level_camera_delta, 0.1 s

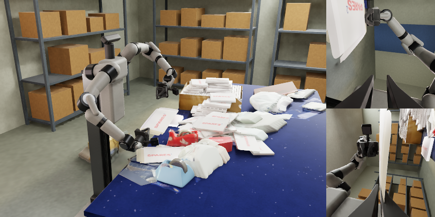R -88 699 1560, 41 -25 88, 11 97 23, 2. L -35 576 1796, -41 26 -87, -12 -96 -24, 17. Camera 891, 0 34 94, 100 0 0

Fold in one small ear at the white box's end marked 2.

R500500500500500500498 L500511502500500500501
